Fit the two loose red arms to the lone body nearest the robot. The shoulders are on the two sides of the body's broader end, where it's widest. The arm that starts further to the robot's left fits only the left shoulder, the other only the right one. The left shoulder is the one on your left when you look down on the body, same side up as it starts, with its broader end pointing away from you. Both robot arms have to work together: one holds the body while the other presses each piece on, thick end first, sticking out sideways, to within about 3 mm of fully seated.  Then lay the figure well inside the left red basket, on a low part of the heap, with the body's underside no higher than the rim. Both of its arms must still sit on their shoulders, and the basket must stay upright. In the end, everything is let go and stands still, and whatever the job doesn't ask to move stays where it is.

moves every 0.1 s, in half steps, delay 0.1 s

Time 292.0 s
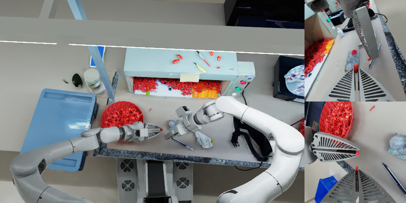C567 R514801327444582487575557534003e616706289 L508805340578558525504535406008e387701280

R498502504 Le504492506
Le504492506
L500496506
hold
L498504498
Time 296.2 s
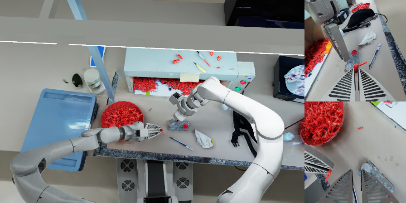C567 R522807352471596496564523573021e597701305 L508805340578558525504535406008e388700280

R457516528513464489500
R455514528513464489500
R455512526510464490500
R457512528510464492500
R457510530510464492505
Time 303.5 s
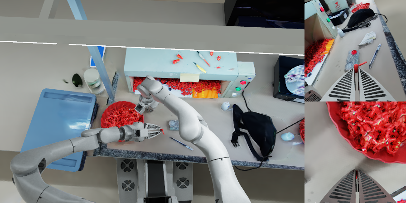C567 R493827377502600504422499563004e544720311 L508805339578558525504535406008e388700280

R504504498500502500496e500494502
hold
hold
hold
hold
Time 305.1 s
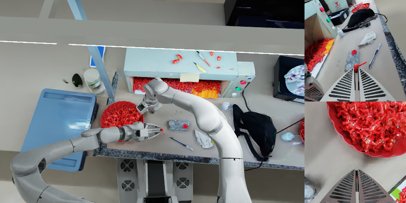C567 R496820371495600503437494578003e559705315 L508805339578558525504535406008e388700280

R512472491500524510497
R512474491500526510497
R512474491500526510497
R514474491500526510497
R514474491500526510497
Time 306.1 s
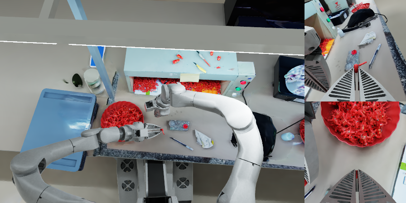C567 R502810363480598505478491597003e580697313 L508805339578558525504535406008e388700280

R519484483494524510497
R515482487496524510497
R515480487496526510497
R517480487494526510497
R517480487494524510497
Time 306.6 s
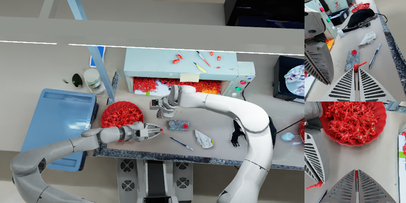C567 R505805359472596505500495600003e590698309 L508805339578558525504535406008e388700280

R515480487494524510497
R515480485494524510497
R517482487494524510497
R517482487492524510497
R517482487492524510497
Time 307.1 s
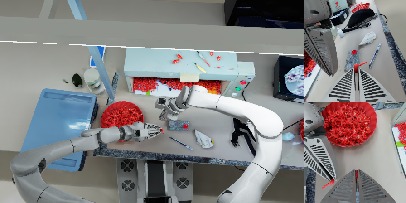C567 R509801355465594505521503598003e599699304 L508805339578558525504535406008e388700280

R517480487492522510497e535520476
R517480487492522510497e533520474
R519488481490524510497
R517484483492524510497
R517482487492522510497
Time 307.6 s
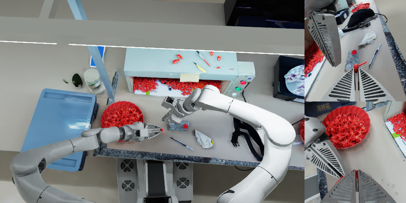C567 R512796350458590505540514591003e607703298 L508805339578558525504535406008e388700280

R517482487490522510497
R517480487490524510497
R515484485490522510497
R513490483490522510497
R509496482490522510497
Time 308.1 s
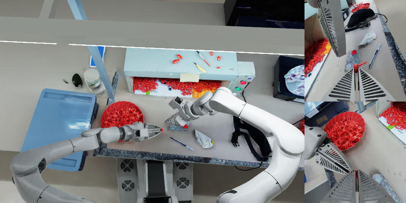C567 R515793345451587505555527579003e614704291 L508805339578558525504535406008e388700280

R505498482490522510497
R505500482488522509497
R505500484488522509497
R502500494494512506497
R502498496494512506497
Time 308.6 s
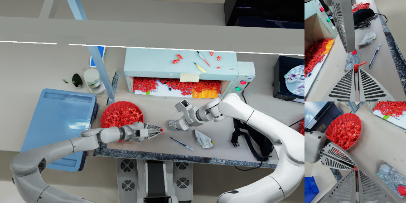C567 R517793339446584504565539565003e619707284 L508805339578558525504535406008e388700280

R500498494492516506497
R502500496494514504497
R500498498494514504497
R500498496492516506497
R502498498494514504497
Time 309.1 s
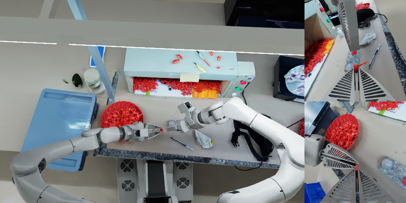C567 R517793337443582505571546553003e621708281 L508805339578558525504535406008e388700280

R502498498492516504497
R500498498488518505497
R502498502490516504497
R504498506494512502497
R502496506498506500497
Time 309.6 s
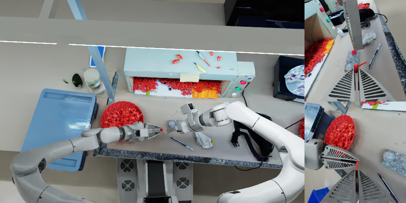C567 R517793334441581504575553539003e623709278 L508805339578558525504535406008e388700280

R502496508
R500496508
R500496508
R500496508
R500496506
R500498504
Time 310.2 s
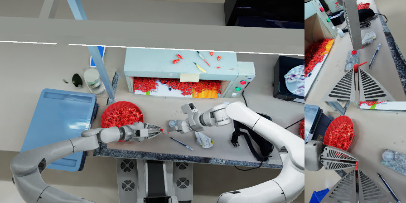C567 R517793335441581505576553538003e623709278 L508805339578558525504535406008e388700280

hold
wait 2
R491502516
R485504531502500500497
R478504537
R478506537502500502497
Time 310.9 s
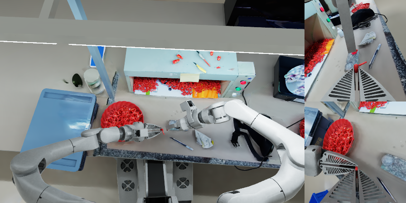C567 R516793340441581506576553538003e621708281 L508805339578558525504535406008e388700280

R478508537
R480508535502498500497
R481514521
R482522507
R486522495
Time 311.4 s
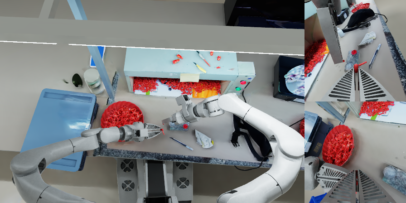C567 R511795348440580507576553539003e617709288 L508805339578558525504535406008e388700280

R490520490
R499516484
R503512482
R505510486
R505510488
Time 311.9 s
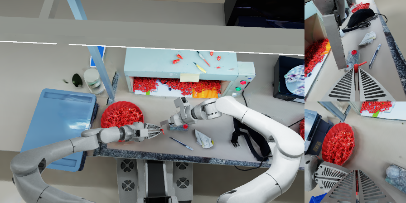C567 R509798346440580507575553539003e616710288 L508805339578558525504535406008e388700280

R505510486
R507508488
R507510488
R507512486
R509512488e504512490
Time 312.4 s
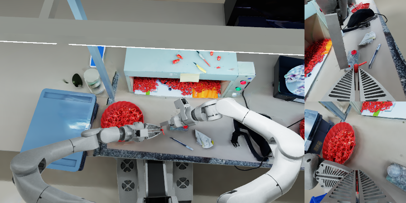C567 R509798344440579507575554539003e617710286 L508805339578558524504534406008e388700280

R508512490
R507514486
R507512488
R507510488
R507510488
R506510490
R506510490
R506510490
R506510490
R506510490
R506510490
R506510490
R506510490
R502502504496504500497
R497496514494508500497
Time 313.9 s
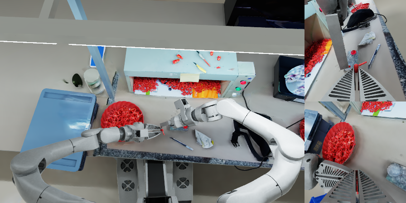C567 R509798344440579508575554538003e618712286 L508805339578558524504534406008e388700281

R497496512496506500497
R502500506
R506504502
R506506498
R506508496
